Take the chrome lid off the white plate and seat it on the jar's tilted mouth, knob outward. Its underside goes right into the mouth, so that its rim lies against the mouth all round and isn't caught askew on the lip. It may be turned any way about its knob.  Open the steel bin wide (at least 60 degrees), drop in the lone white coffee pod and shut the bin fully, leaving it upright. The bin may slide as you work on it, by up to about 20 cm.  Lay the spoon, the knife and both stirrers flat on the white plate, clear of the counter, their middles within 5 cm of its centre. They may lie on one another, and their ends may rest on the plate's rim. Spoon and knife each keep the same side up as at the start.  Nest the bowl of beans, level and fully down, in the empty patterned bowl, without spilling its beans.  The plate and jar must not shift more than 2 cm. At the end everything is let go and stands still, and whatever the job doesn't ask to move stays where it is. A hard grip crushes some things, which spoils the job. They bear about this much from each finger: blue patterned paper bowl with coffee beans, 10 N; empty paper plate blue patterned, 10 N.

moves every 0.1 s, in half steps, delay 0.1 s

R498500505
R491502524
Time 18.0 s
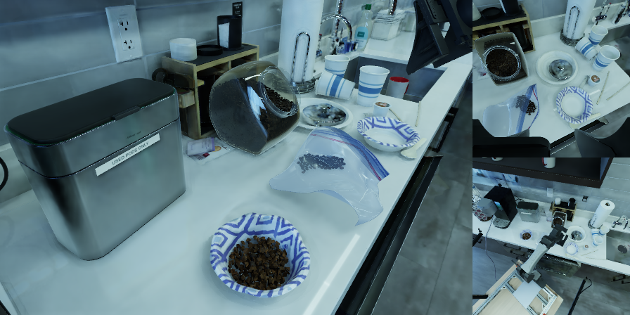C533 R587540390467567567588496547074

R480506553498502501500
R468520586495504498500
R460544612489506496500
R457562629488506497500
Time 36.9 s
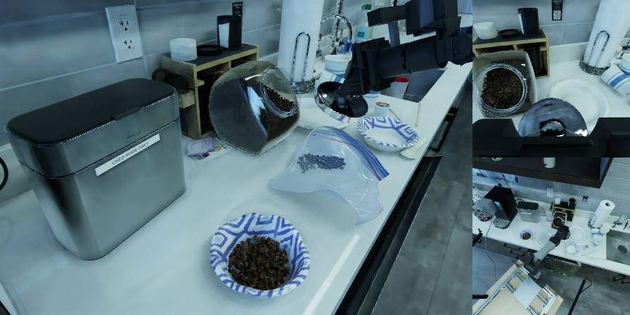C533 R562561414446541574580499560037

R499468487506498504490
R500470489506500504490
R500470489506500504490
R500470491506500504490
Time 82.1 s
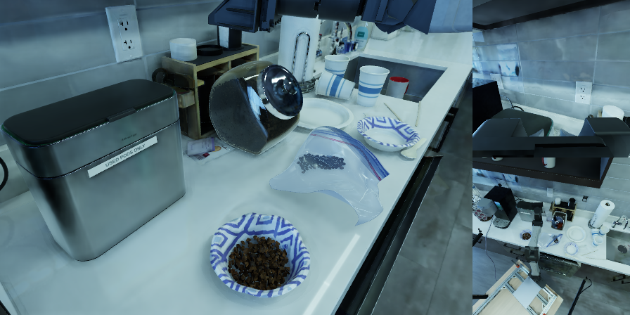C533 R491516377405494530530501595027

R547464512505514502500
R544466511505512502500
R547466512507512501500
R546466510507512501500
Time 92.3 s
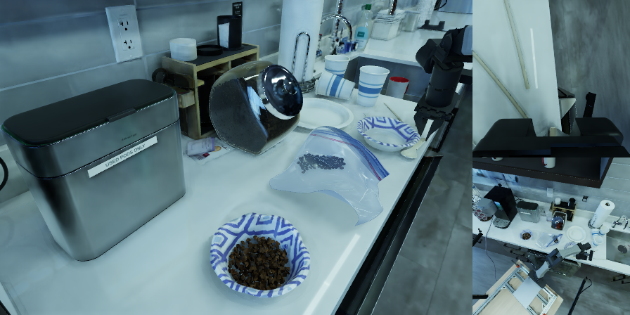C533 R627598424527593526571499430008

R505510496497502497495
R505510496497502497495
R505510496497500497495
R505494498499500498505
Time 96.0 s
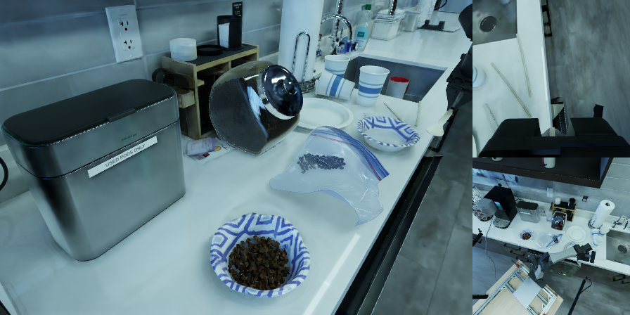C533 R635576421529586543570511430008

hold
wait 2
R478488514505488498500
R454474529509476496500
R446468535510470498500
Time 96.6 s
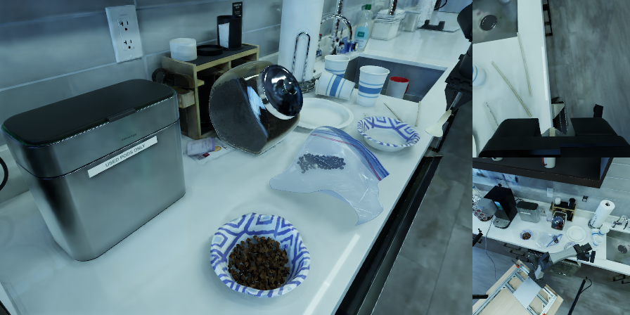C533 R634576422528586543572511432008

R440464542514468496500
R441468544514468496500
R444474541513470494500
R440476542513470494500
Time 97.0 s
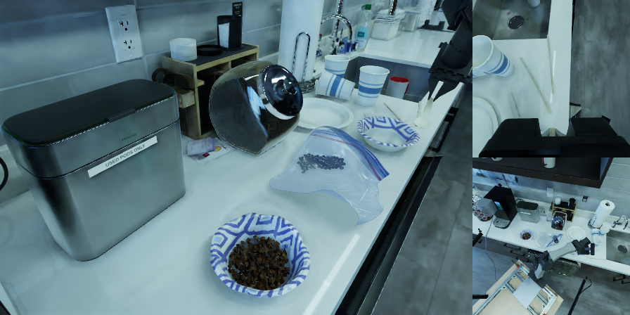C533 R623570429521582554583514446008

R439476545513470494500
R441476544513472494500
R438478543515470493500
R434478543515470493500
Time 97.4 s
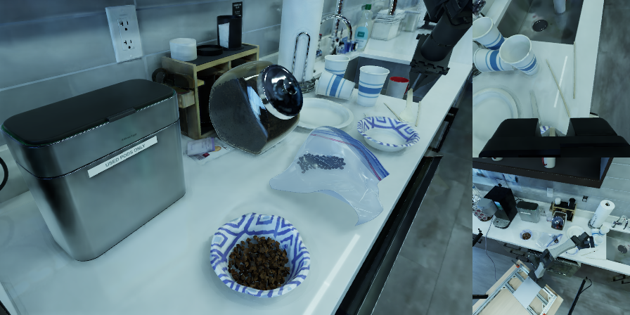C533 R613567436514577562591515461008

R437482539515470493500
R432482539515470493500
R431484537514470492500
R435484536514472492500
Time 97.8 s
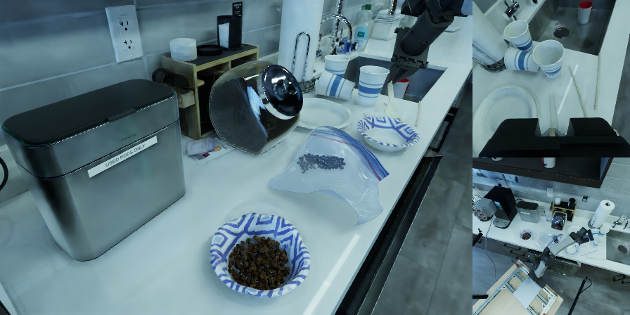C533 R602564443506572570596514477008

R430484535514470492500
R428484534514468492500
R433486532515472493500
R430488529515470493500
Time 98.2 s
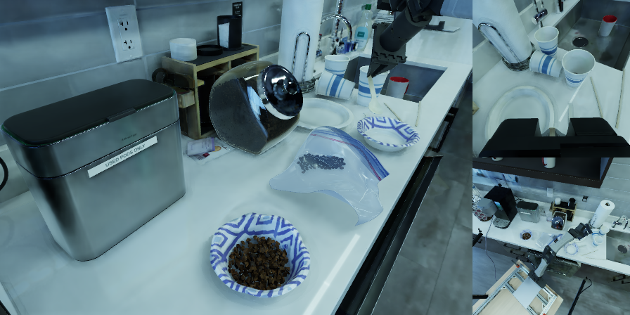C533 R589562449497566575599512494008

R427488528516468493500
R433488526515470493500
R429492523514470492500
R425492527516468493500
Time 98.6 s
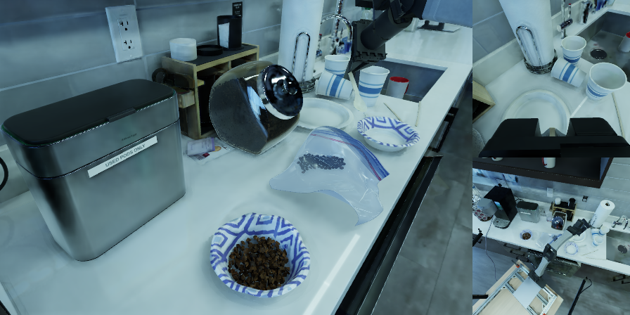C533 R576560454485560579599509512008

R434494525516472493500
R429502523516472493500
R426504525518470492500
R442504522515476493500
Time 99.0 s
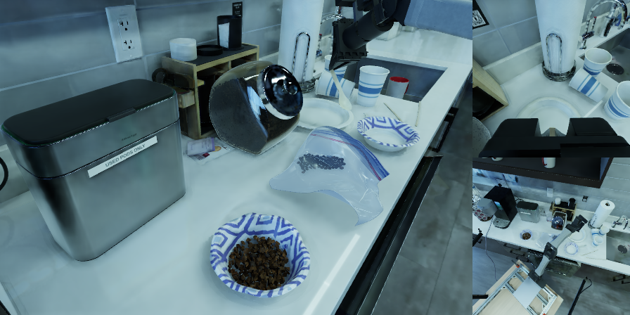C533 R565559458476553581596505526008

R449514518512478492500
R455516522511482495500
R469512518509486496500
R477524517505490496500
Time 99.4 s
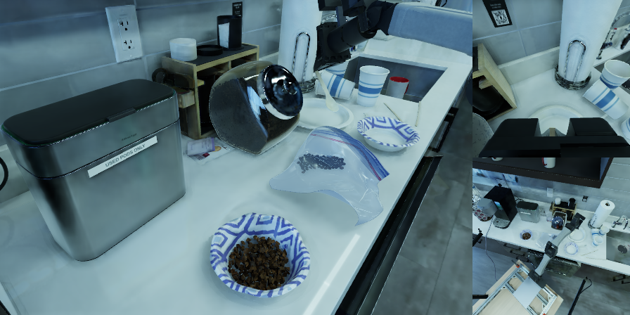C533 R556561461468549581593500537008

R483526516504494498500
R486526517
R490528513
R493530510499498498500
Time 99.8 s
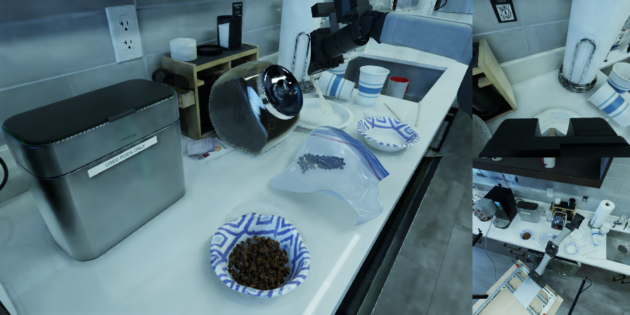C533 R553565464466547581592498540008

R497532508
R497534508
R497532508497500497500
R499532507
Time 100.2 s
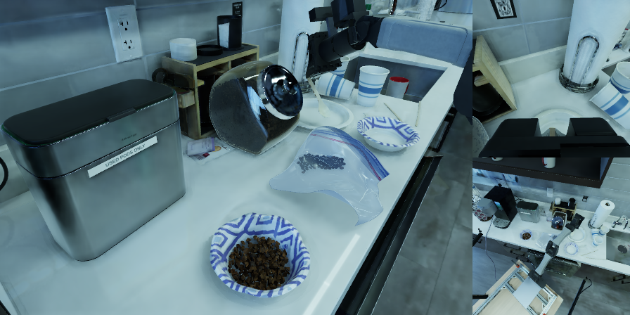C533 R553567465466548581592498540008

R499528507
R500518504
R500510504
R501510502
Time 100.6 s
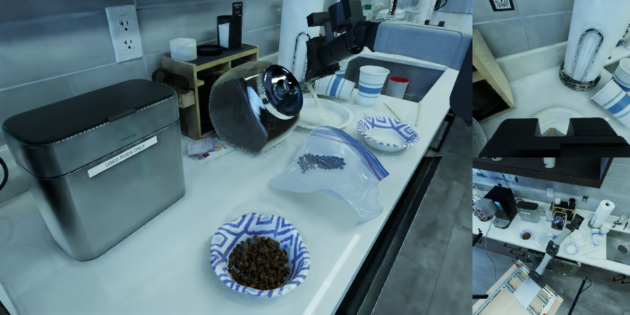C533 R553570465466549580592498540008

R501510502
R501510502
R501510502
R501512502
R501512502
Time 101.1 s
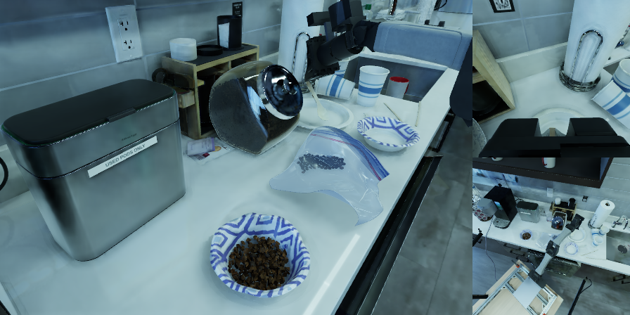C533 R552570465466548581592498540008

R502512499
R502510499
R502510499
R502508499
R502506499
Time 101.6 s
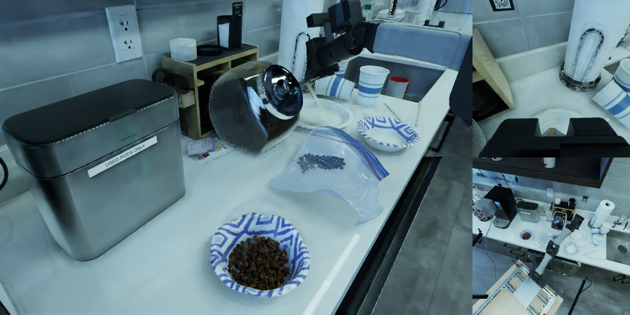C533 R552571465466548581592498540008

R502504499
R502504499
R502504499
hold
hold
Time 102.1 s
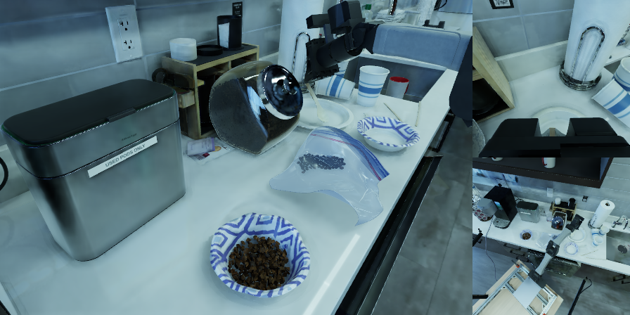C533 R553571465466549580592498540008

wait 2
R498510505500500500507
R496524511
R493536518
R492542521501500502500
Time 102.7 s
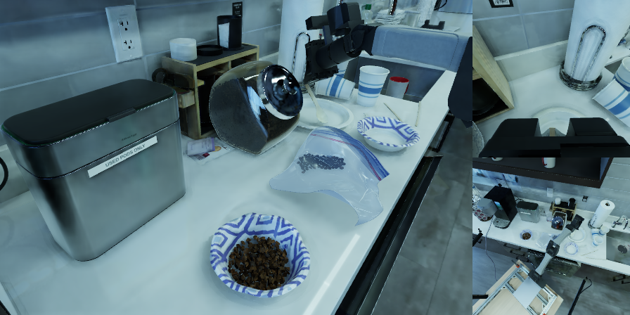C533 R552573466466549580592498540008

R493538523
R494526525506500504500
R494528525506500504500
R495538522
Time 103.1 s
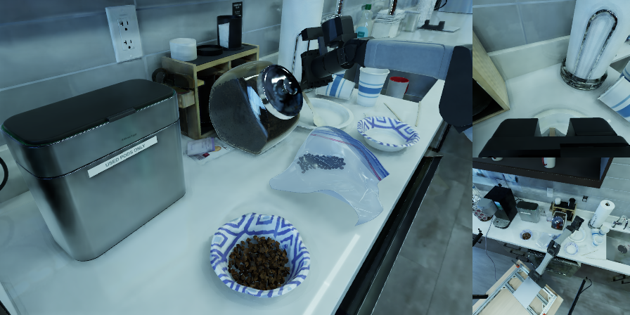C533 R550579470465546581592498540008

R498552516
R499556513
R500552511495500498500
R502550505495500498500
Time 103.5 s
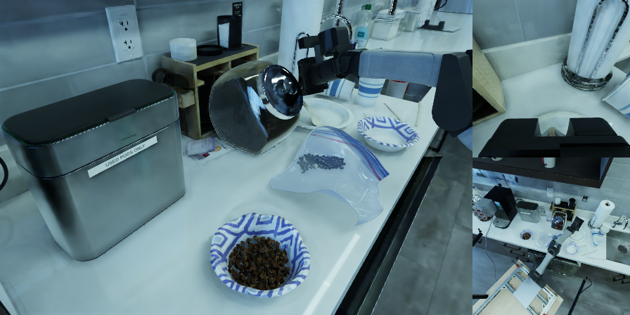C533 R549586472465546582592498540008

R502546505495500498500
R502538505495500498500
R504526505496500500520
R502514505498500501520
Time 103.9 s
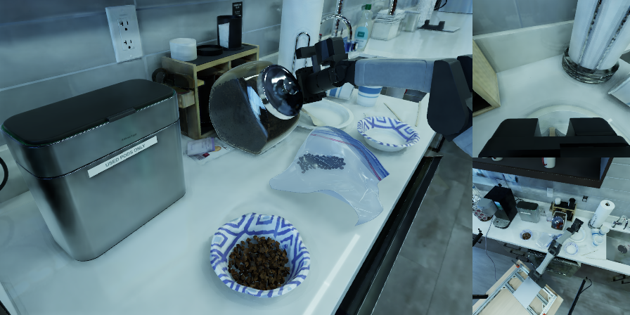C533 R549594472466550580591498540016

R502496505501500502512
R501484506
R501482506
R501482506
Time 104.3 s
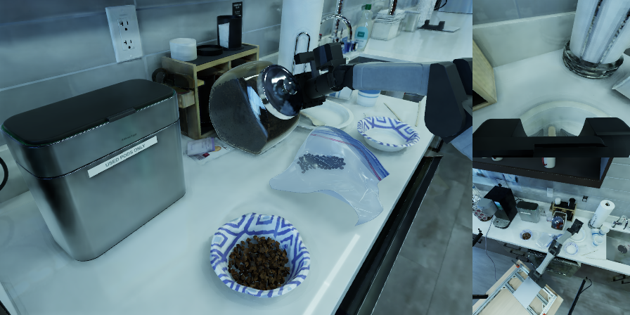C533 R549596472466550579591498540028

R500482504
R498450505509500505500
R498420505511500506500
R499384503517500510510
R499348503523500512510
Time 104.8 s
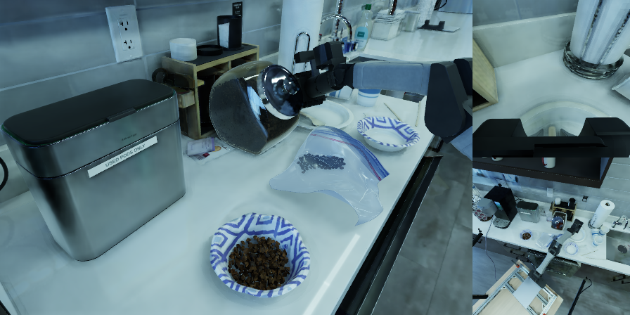C533 R549594472466550580591498541031

R501364502520500511500
R501374502520500511500
R502394499517500508500
R504412498514500507500
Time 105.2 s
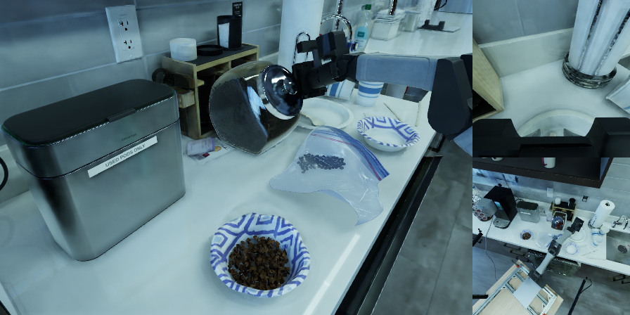C533 R549587473465546581591498541038

R504422498511500506500
R504426498511500506500
R504432498511500506500
R504448498509502505500
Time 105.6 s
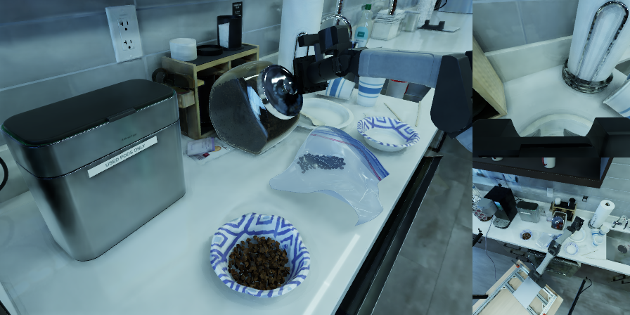C533 R548581473464543583591498541038

R504482498
R504520498
R502542499492502497500
R503538501492502497500
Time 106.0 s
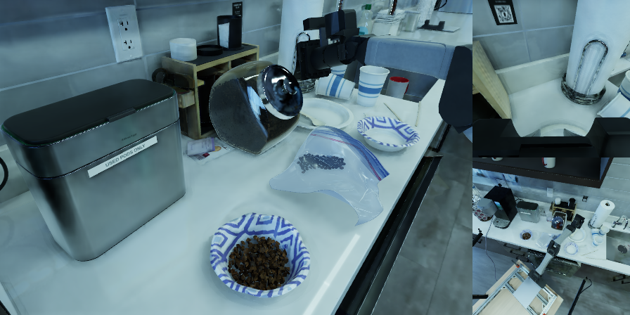C533 R548572473463537585591499541038

R501528502
R501526502
R500522504
R499522503
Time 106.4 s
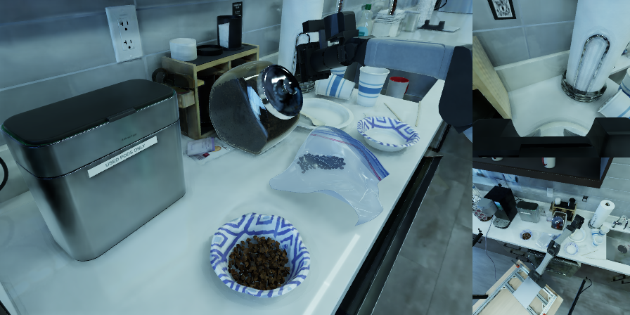C533 R549573472463539584591498541038

R499522503
R499514503
R501504502
R501494502
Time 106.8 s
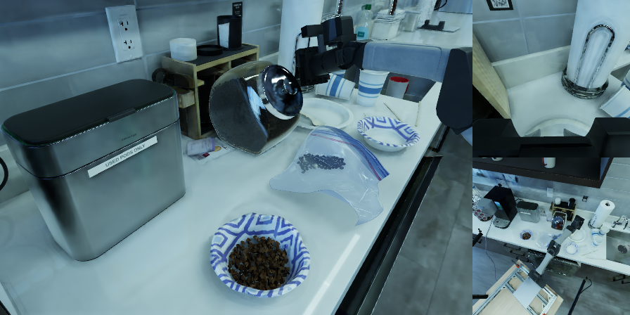C533 R549577472463541584591499541038

R501490502
R499490503
R501490502
R501490502
R501492502
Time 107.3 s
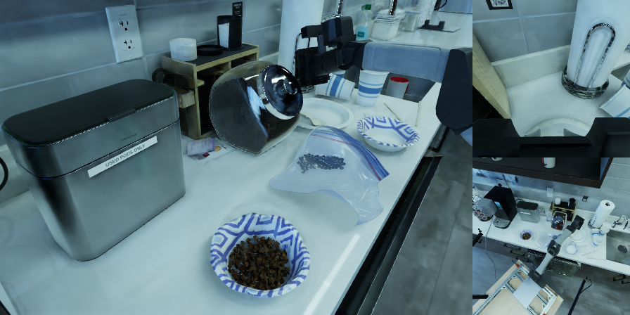C533 R549577472463541584591499541038

R501494502
R501494502
hold
hold
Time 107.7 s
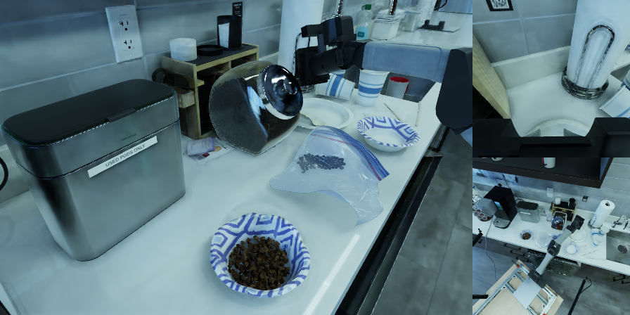C533 R549576472463540584591499541038

R513498499497502499500
R546500495491512500500
R591504483482524499500
R640504466473538499500
R676488443468550501500
R690464426472556501500
